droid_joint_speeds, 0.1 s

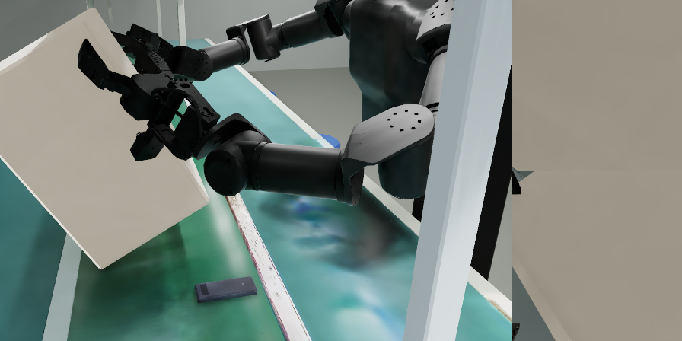R joints -59 -56 67 -82 98 33 -30, 620 -162 453, 50 73 47, -80 60 -7, 108. L joints -59 47 -66 -88 -115 37 15, 610 78 446, 45 -71 54, 77 61 17, 108. Camera 562 998 566, -22 -90 -38, -97 24 0

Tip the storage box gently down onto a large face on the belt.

[-0.01, 0.02, 0.01, -0.03, 0.06, 0.02, 0.05, 0.00, -0.02, -0.02, -0.01, -0.03, -0.03, -0.02, -0.04, 0.00]
